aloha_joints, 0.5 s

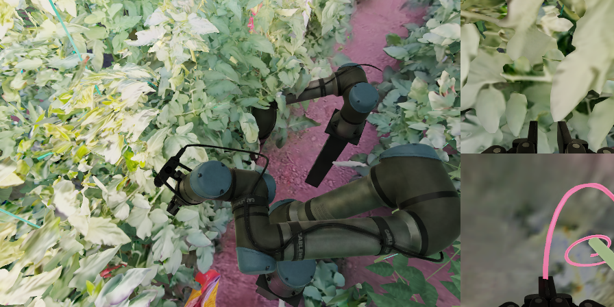R joints -61 -199 -64 20 97 -164, 612 -146 61, 29 33 -90, -30 92 25, 1. L joints -58 -55 -124 -68 75 30, 398 394 939, 47 -2 -88, -2 -100 2, 22. Camera 113 588 1715, 24 -44 -86, -88 -48 0
[-1.008, -0.959, -2.172, -1.178, 1.316, 0.524, 0.25, -1.056, -3.478, -1.123, 0.340, 1.697, -2.865, 0.02]

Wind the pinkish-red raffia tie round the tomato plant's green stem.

[-1.008, -0.959, -2.172, -1.178, 1.316, 0.524, 0.25, -1.101, -3.551, -0.839, 0.043, 1.911, -3.560, 0.00]
